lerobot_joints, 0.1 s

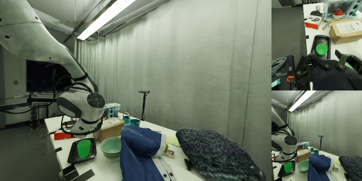R joints 21 -12 -8 -158 75 139 51, 385 205 161, 13 70 -70, 98 -18 0, 88. Camera 184 -391 456, 72 69 -4, 69 -72 3
{"j1.pos": 20.6, "j2.pos": -12.2, "j3.pos": -7.5, "j4.pos": -158.0, "j5.pos": 74.9, "j6.pos": 139.5, "j7.pos": 50.6, "grip.pos": 100}

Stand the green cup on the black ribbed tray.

{"done": true}
